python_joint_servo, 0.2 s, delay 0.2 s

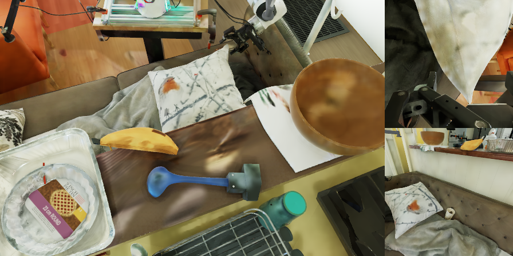R joints 60 58 21 -101 -41 99 -69, 153 370 211, 25 -76 -60, -14 -64 75, 87. Camera 1198 242 1370, -45 -2 -89, -2 100 -2
arm.servo_j([1.046, 1.012, 0.363, -1.757, -0.719, 1.731, -1.196])
arm.gripper.move(0.087)

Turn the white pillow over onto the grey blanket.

arm.servo_j([1.035, 1.006, 0.365, -1.779, -0.725, 1.770, -1.176])
